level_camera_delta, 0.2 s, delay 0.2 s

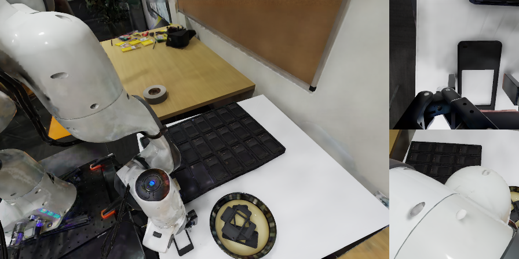R -117 683 187, 0 100 0, 90 0 44, 63. Camera 696, -7 71 70, 100 10 0

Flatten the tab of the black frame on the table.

R503489517500500500501
